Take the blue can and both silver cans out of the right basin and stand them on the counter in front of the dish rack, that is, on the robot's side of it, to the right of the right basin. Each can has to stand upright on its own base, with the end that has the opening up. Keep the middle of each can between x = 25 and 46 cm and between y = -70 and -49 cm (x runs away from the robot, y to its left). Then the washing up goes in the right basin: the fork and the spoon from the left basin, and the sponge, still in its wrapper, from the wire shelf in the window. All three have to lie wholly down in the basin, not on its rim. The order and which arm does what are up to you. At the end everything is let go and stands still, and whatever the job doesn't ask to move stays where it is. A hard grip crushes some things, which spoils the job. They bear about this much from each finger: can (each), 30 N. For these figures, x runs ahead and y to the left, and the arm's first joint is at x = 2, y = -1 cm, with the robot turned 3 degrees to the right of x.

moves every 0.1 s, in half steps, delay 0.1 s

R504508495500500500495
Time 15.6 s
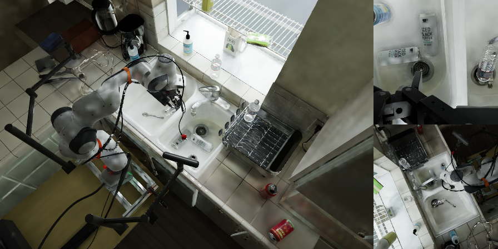C563 R482790431501600495431505572088e391716356

R509514491500500500495
R521536477502500501495
R536554464
R552582442504496502500
R564602426504496502500
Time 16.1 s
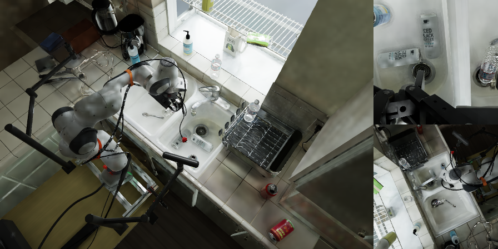C563 R484794429500600495432504573083e391716356

R571618411504494500500
R571626405504494500500
R566630400505494498500
R564628401505494498500
R559628397506496496500
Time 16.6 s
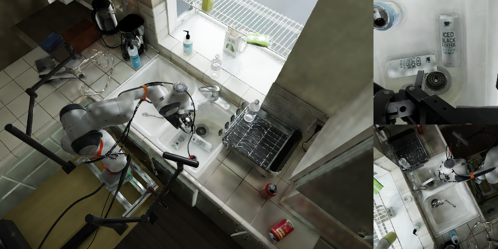C563 R497818412498600500431499572083e397715357

R557626396505496494500
R553622397504496491500
R546618398502496490500
R538606405500496489500
R533596412498496490500
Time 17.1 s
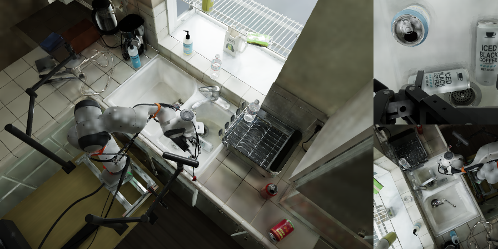C563 R506840394502600503430499571083e406715360

R527582425499498493500
R523570434499498493500
R519556447
R517546457
R511532470
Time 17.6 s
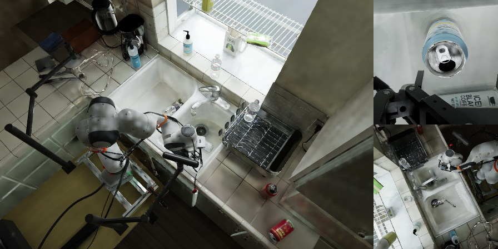C563 R511856379507600501430504571083e417717365

R509522480
R508510488
R507502494
R506498496
R506498496
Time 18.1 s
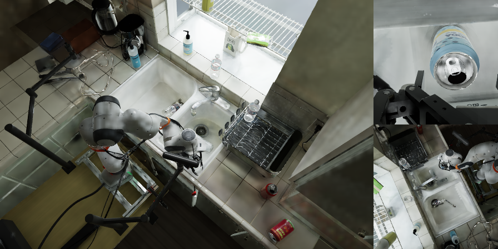C563 R512861376507600501429504571083e422718367

R506498496
R506498496
R506498496
R503498497
hold
hold
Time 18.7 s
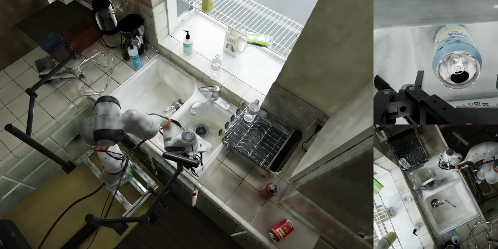C563 R513860375508600502429504571083e422718367

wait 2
R500508500502504501500
R498518499504508500500
R498540499504508500500
R497562497504510500500
R495572498502506501500
